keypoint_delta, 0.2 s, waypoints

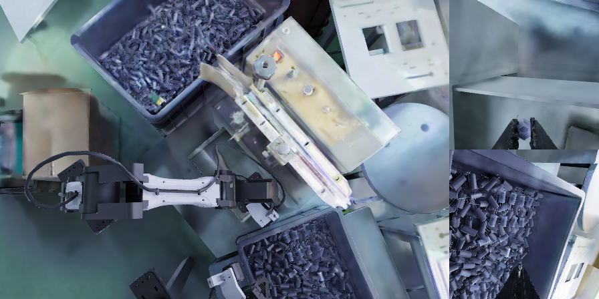R 95 757 -202, 53 73 44, 57 -68 46, 0. L 107 892 11, 46 89 -1, -70 35 -62, 11. Camera 953, 0 99 16, 100 0 0

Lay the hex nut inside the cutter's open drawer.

R500500500500500500500500500 L499530500508495506493502492
